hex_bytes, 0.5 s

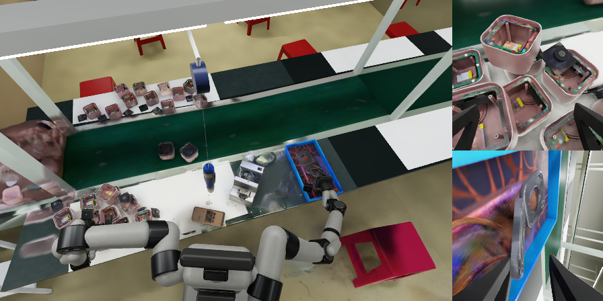R 512 1207 576, -7 41 91, -4 -91 41, 35. L -561 1161 330, -1 58 82, 100 0 1, 88. Camera 1304, 1 86 51, 100 -2 0

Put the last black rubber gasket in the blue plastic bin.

7BB81B7E78087F980399A73473E7288FE7FB75400E
